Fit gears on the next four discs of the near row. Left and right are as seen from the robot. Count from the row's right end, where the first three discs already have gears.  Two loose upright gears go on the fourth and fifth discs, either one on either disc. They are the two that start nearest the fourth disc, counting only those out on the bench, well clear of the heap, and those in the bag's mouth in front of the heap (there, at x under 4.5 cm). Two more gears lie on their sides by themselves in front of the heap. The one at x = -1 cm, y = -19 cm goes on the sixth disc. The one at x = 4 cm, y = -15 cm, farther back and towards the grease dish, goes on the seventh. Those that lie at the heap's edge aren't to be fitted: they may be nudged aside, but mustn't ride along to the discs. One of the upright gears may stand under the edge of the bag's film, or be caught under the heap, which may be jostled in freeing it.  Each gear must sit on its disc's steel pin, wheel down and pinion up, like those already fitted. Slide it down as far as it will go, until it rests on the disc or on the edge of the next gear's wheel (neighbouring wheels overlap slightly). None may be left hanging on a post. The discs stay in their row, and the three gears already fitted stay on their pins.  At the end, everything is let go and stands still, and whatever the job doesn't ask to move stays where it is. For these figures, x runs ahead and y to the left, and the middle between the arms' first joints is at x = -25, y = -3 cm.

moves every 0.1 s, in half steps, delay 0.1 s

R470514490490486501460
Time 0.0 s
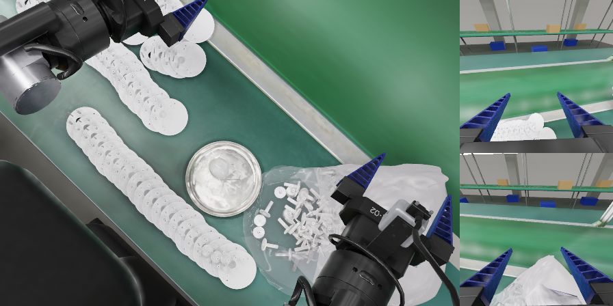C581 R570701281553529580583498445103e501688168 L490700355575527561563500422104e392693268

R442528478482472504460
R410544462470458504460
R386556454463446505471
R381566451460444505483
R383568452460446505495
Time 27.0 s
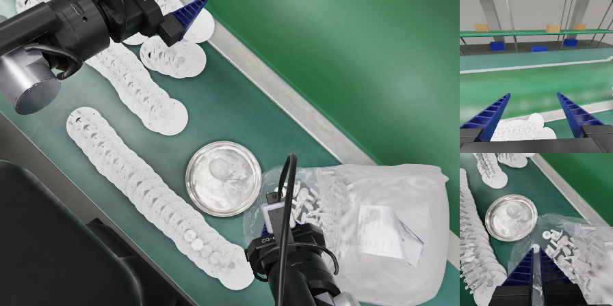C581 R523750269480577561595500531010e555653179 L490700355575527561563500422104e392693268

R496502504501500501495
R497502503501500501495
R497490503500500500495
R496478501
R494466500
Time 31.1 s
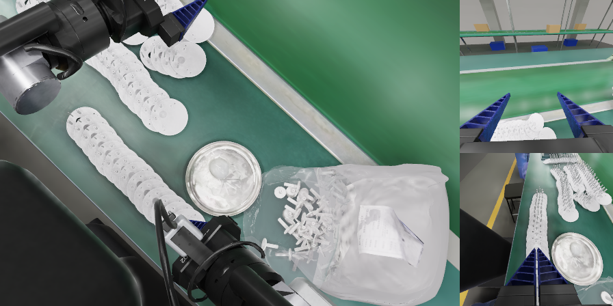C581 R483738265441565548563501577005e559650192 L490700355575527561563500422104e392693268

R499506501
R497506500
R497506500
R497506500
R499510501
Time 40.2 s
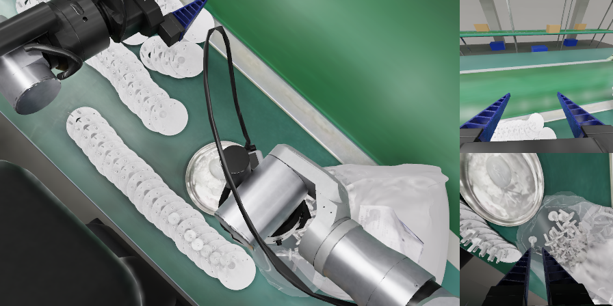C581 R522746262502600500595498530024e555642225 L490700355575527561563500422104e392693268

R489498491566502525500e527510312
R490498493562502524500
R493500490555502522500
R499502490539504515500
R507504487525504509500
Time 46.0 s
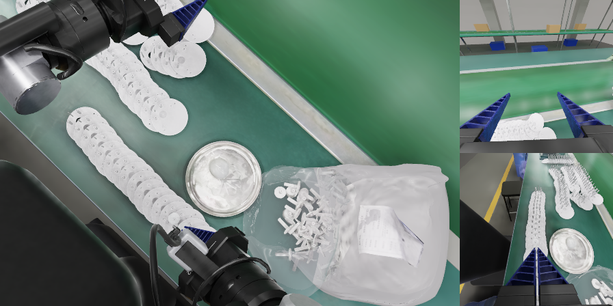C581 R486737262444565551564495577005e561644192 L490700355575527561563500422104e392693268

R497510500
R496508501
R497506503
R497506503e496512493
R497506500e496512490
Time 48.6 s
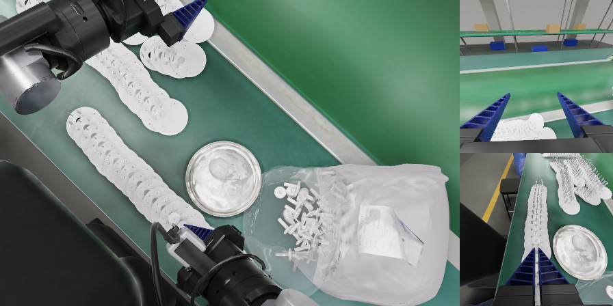C581 R485745263444565551564495576011e558652192 L490700355575527561563500422103e392693268

hold
hold
hold
R504476499500500500512
R509454497499500499512
R537442518493500496506
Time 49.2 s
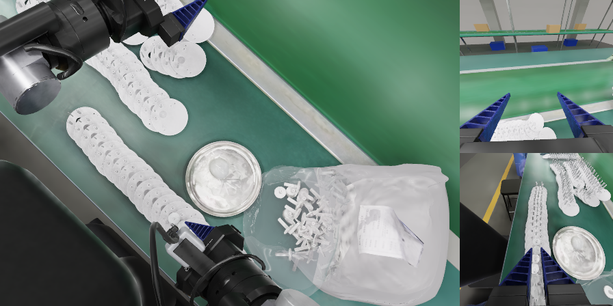C581 R485742263444566551564495577022e559649193 L490700355575527561563500422103e392693268

R557440536487498493500
R570448549487498487500
R567460546487498487500e502398576
R548472538490496490500
R539478532493500493500e495460524
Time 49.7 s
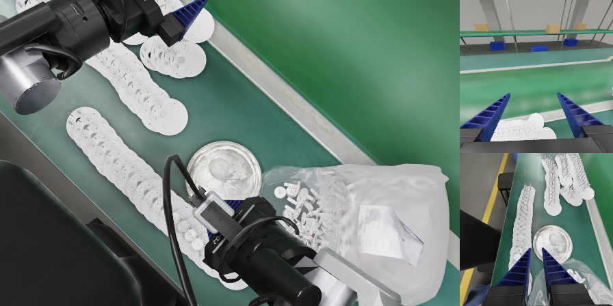C581 R498730271448574543563500577025e563627208 L490700355575527561563500422103e392693268

R524486519
R510494510
hold
hold
hold
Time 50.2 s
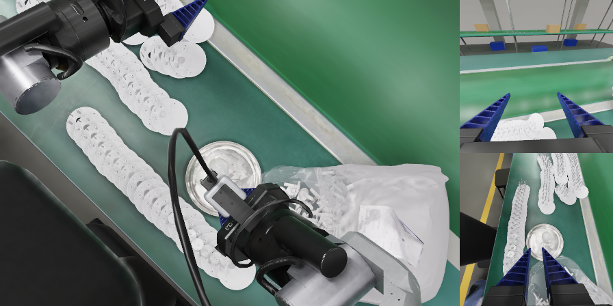C581 R502728274450577541564500577025e562622211 L490700355575527561563500422103e392693268

hold
hold
hold
hold
hold
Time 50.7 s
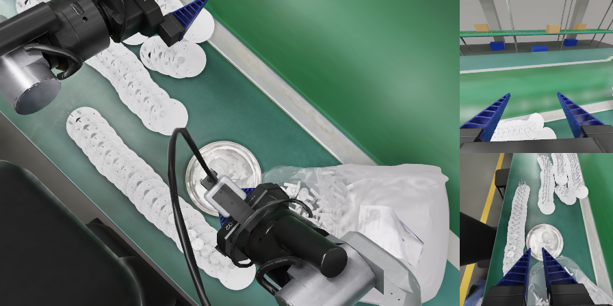C581 R502728274450577541564500577025e562622211 L490700355575527561563500422103e392693268

hold
hold
hold
hold
hold
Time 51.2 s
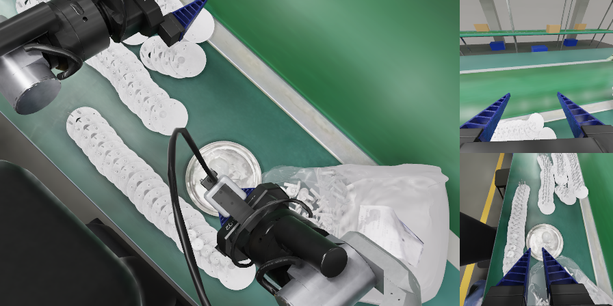C581 R502728274450577541564500577025e562622211 L490700355575527561563500422103e392693268

done
